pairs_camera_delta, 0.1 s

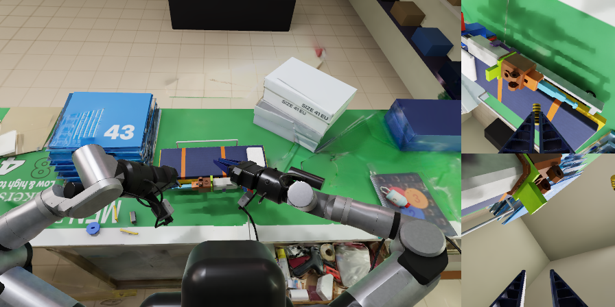R -38 25 841, -83 -27 48, -54 18 -82, 27. L -163 96 809, 43 22 88, -80 55 25, 7. Camera 922, 4 -59 -81

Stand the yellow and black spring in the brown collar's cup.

R: position x=+0 y=+0 z=+1 rotation rx=+0.3 ry=+0.2 rz=-0.3 grip=-1 | L: position x=+31 y=-13 z=+3 rotation rx=+10.0 ry=+2.0 rz=+14.5 grip=-7
